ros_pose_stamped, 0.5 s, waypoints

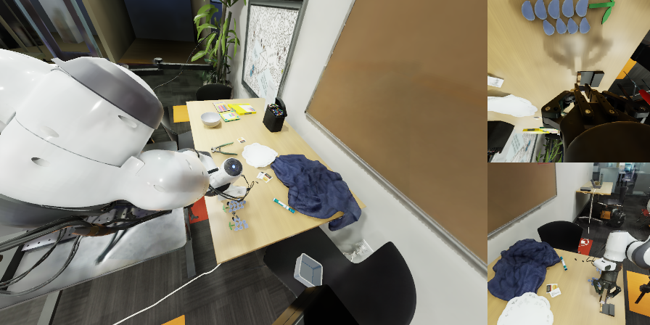R 394 -30 52, 3 45 -89, -100 8 0, 21. Camera 250 -507 754, 33 61 -73, 92 -37 10
pose: {position: {x: 0.3939, y: -0.0301, z: 0.0517}, orientation: {x: -0.660, y: 0.715, z: 0.159, w: 0.169}}
gripper: {position: 0.0207}

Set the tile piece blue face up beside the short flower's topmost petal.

pose: {position: {x: 0.3998, y: -0.0516, z: 0.0634}, orientation: {x: -0.581, y: 0.796, z: 0.146, w: 0.087}}
gripper: {position: 0.0000}
